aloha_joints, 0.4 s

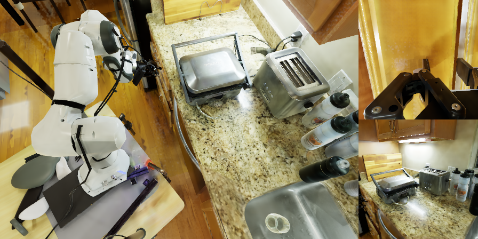R joints 55 64 -4 -94 -90 128 66, 519 389 -145, 79 -32 -53, -48 22 -85, 40. Camera 90 -339 871, 27 33 -90, 77 -64 0
[0.958, 1.125, -0.066, -1.634, -1.563, 2.231, 1.156, 0.47]

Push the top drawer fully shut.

[0.923, 1.155, -0.079, -1.592, -1.572, 2.262, 1.112, 0.47]
